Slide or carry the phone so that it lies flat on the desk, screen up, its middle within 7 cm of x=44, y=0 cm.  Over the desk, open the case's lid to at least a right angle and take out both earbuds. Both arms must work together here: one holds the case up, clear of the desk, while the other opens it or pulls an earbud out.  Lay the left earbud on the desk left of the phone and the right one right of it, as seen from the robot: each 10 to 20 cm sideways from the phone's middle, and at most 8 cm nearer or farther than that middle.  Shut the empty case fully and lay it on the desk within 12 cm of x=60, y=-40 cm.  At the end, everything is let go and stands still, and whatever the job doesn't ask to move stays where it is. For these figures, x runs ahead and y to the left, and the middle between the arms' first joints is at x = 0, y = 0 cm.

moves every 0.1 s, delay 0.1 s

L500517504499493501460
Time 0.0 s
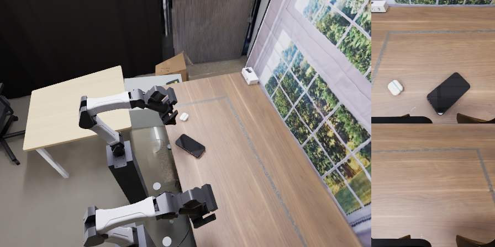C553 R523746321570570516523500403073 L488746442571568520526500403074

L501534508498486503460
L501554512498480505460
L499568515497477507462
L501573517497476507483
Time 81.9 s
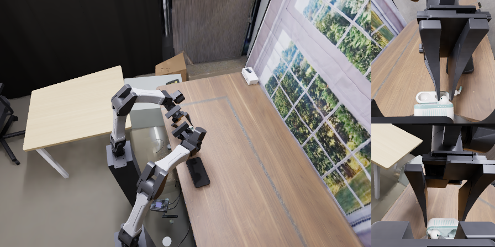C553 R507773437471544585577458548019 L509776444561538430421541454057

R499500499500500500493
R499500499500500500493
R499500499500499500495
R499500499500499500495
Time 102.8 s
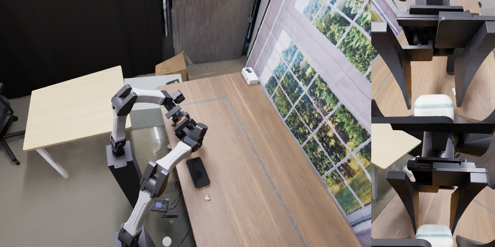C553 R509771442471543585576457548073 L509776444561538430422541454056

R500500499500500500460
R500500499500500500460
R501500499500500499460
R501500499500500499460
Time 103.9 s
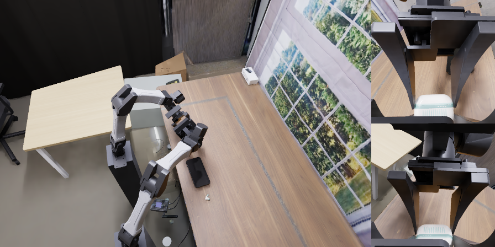C553 R509771441471543585576457548058 L509776444561538430421541453057

L500499500500501499518
hold
R498499500
R497499500
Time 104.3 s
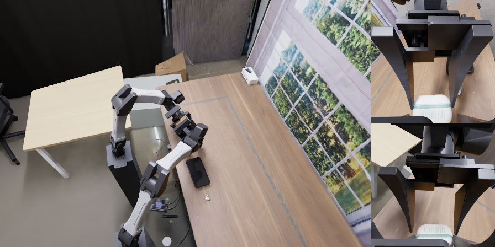C553 R510771441472544585576456548058 L509775443561537430422542454074

R497499500
R497499500 L497499505
R497498501 L493498509
R499495497 L485494518
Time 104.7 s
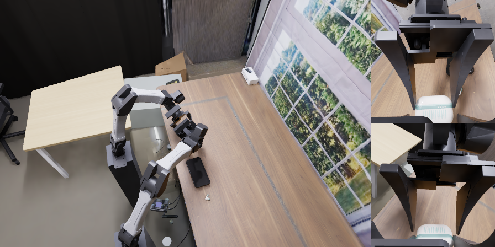C553 R509772441472544585576456548058 L509774444560537429421542455074

R501493492 L477491526
R504488482 L479495520
R508480472 L484500507
R512470468505507501490 L490505495498501503500
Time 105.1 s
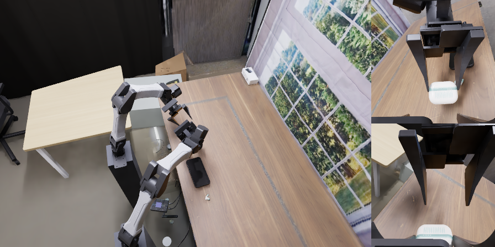C553 R510775438471546584577459549058 L505771452563537432423544454074

R513464468509514501490 L495506493498502503500
R515463469512520502490 L497506495
R521463473513524500490 L498505496
R528464474514526499490 L499504497
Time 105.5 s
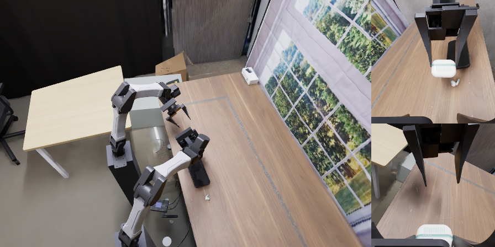C553 R512772424480545587585463538058 L503771452561537430422542454074

R533466472514527499490 L500503499
R530469479512522498490
R531471478512521498490
R529473476512521498490
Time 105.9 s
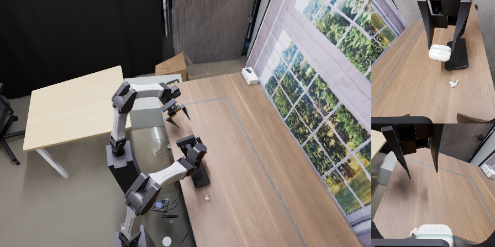C553 R518768414501539592592463514058 L503771451561537430421541454074

R524476475511519499490
R527477471510520499490
R530475470511520499490
R528476470510519499490
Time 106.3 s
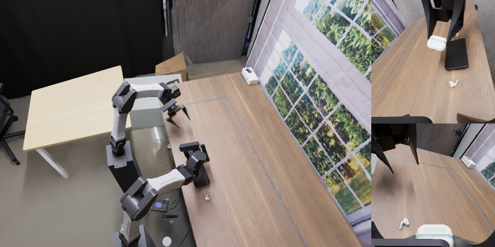C553 R524767404518534592594465495058 L503772451561538430421541454074

R528478468510519499490
R528480466510519499490
R526482467510519499490
R528483465509519499490
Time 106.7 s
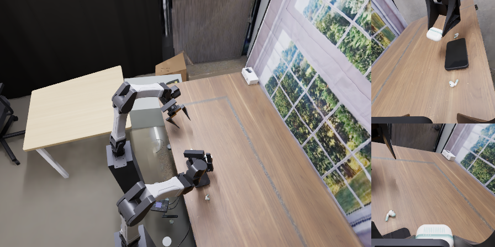C553 R531766392534531589592468476058 L503772451561538430421541454074

R529482465509519499490
R528482464510519499490
R528484463510519499490
R528485463509519499490
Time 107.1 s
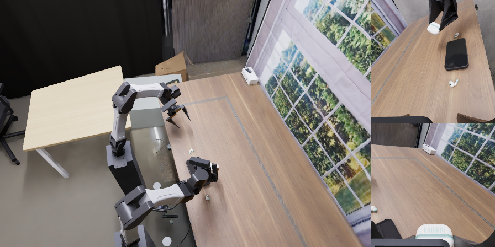C553 R538767380549528582586472458058 L503772451561538430421541454074

R528486464509519499490
R528487463509519498490
R527487462509519498490
R527488462509519498490
